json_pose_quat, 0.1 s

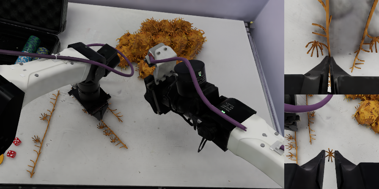R 304 -108 163, 66 46 -60, 58 -81 2, 17. L 302 33 18, -1 3 -100, 65 -76 -2, 3. Camera 3 1 717, 47 -14 -87, -5 -99 13
{"right": {"position": [0.304, -0.108, 0.163], "rotation": [0.130, -0.850, -0.278, -0.429], "gripper": 0.017}, "left": {"position": [0.302, 0.033, 0.018], "rotation": [0.013, -0.937, -0.349, -0.002], "gripper": 0.003}}

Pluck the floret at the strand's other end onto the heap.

{"right": {"position": [0.375, -0.150, 0.196], "rotation": [0.130, -0.853, -0.282, -0.420], "gripper": 0.002}, "left": {"position": [0.301, 0.030, 0.018], "rotation": [0.007, -0.937, -0.350, 0.005], "gripper": 0.000}}
